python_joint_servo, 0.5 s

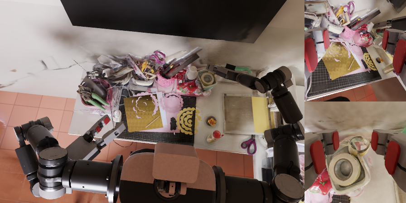R joints -33 72 -135 76 -141 71 43, 642 -247 164, 58 23 -78, -3 -95 -30, 71. L joints -123 -47 77 115 -86 109 -154, 258 252 230, 79 -56 -24, -36 -75 55, 106. Camera 6 58 1296, 33 2 -94, 11 -99 1
right.servo_j([-0.576, 1.250, -2.362, 1.321, -2.461, 1.247, 0.753])
right.gripper.move(0.071)
left.servo_j([-2.154, -0.826, 1.342, 2.011, -1.508, 1.909, -2.689])
left.gripper.move(0.106)

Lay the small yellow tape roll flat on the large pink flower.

right.servo_j([-0.603, 1.249, -2.362, 1.314, -2.473, 1.219, 0.746])
right.gripper.move(0.070)
left.servo_j([-2.158, -0.824, 1.344, 2.008, -1.509, 1.912, -2.692])
